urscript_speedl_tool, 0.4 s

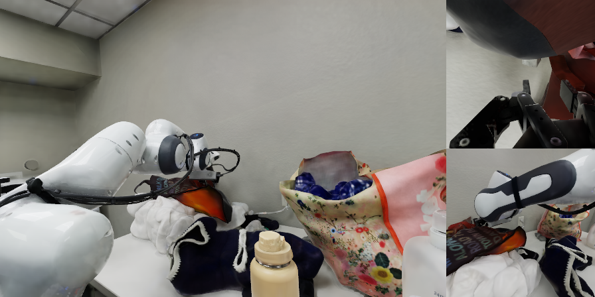R -84 225 1223, 11 80 59, -98 -1 20, 43. Camera 437, 0 2 100, 100 6 0

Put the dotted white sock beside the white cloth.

speedl(in_tool([0.000, 0.001, 0.001, 0.01, 0.00, -0.01]), a=5)
rq_move(121)
